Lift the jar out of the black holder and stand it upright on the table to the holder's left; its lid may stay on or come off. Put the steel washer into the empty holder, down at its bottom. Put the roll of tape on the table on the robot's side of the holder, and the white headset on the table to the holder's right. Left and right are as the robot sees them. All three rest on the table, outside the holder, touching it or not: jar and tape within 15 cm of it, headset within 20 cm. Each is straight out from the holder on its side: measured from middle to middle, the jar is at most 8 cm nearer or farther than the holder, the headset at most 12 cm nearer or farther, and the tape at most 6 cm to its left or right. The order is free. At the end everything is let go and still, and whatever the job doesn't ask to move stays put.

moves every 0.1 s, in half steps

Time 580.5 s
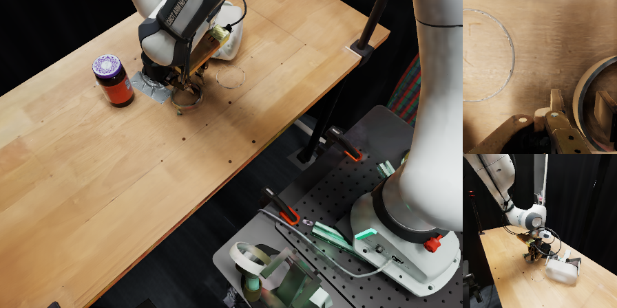C563 R477691396522598496432512428031e535548347

R504498498
R504498496
R504496496
R502496496
R500494496
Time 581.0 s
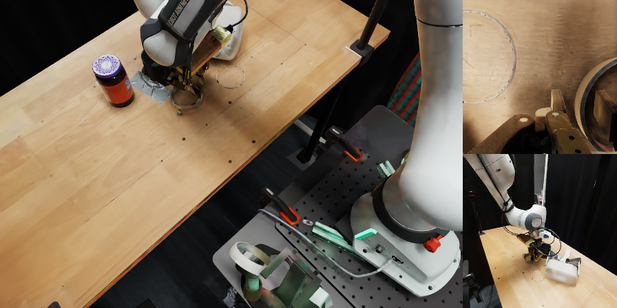C563 R477691396521598496431512428030e535548347

R500496496
hold
hold
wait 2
R498484500
R498466502
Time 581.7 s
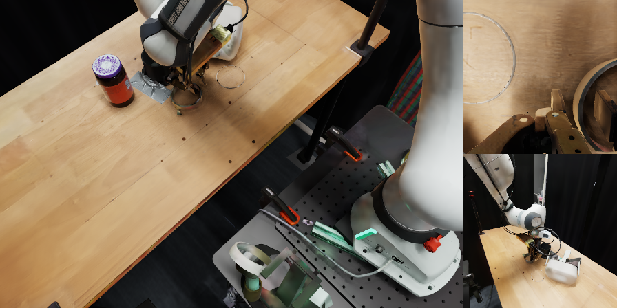C563 R477690396521598497432512428030e536546346

R500430500
R504402496
R513380489
R519370483
R523384479
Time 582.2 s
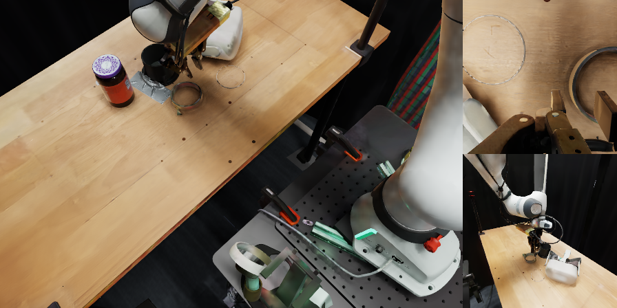C563 R476673396520598497431512428030e541539340

R525402477
R523432479
R521454483
R515476489
R510490492
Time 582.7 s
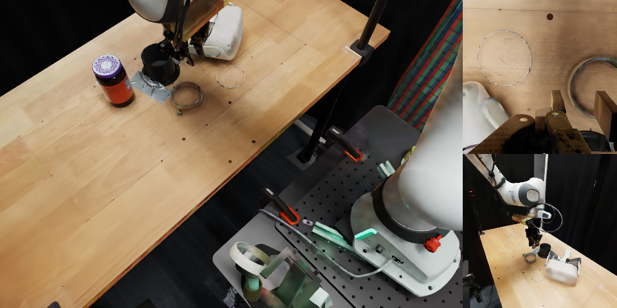C563 R478661393520598498431512428030e547533334

R508496494
R506498496
R504498496
R502498498
hold
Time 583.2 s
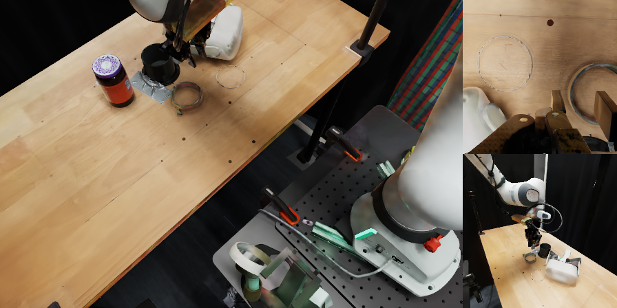C563 R480661392521598496432512428030e547533334

R498496502
R498496502
R496496504
R496498504
R498500502
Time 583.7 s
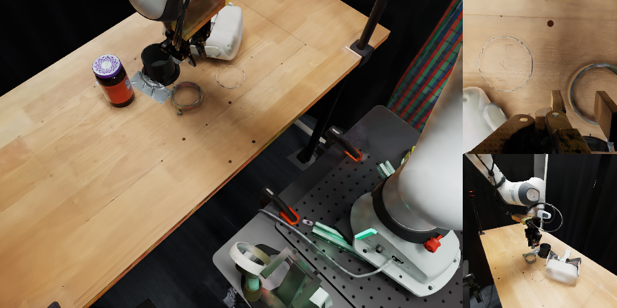C563 R480661393521598496432512428030e547532334

hold
hold
hold
hold
hold
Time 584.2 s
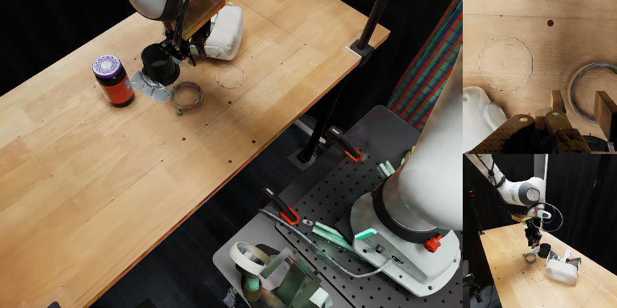C563 R480661393521598496432512428030e547532334

hold
hold
hold
hold
hold
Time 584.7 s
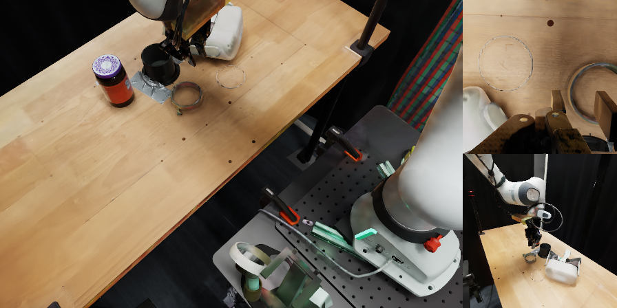C563 R480661393521598496432512428030e547532334

hold
hold
hold
hold
hold
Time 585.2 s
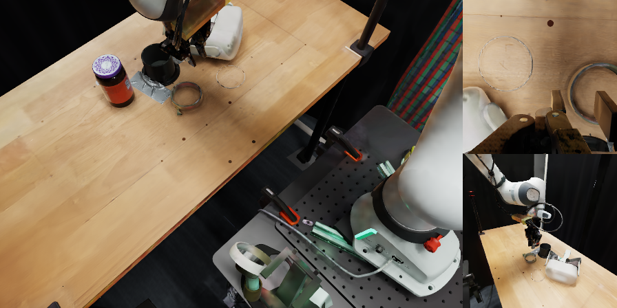C563 R480661393521598496432512428030e547533334

done
